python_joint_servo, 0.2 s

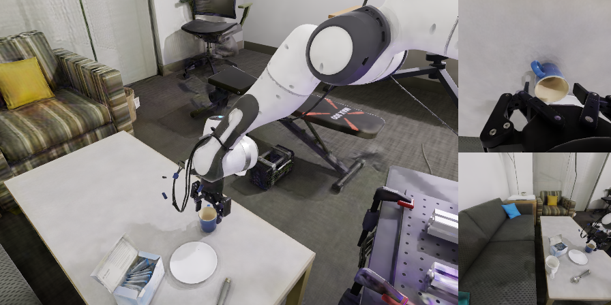R joints -18 85 12 -70 3 154 -105, 640 -61 56, 2 21 -98, -99 11 0, 85. Camera 247 462 779, 42 -70 -58, -86 -51 0
arm.servo_j([-0.311, 1.486, 0.201, -1.221, 0.053, 2.680, -1.826])
arm.gripper.move(0.085)

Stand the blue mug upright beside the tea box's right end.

arm.servo_j([-0.306, 1.485, 0.193, -1.223, 0.053, 2.685, -1.812])
arm.gripper.move(0.044)
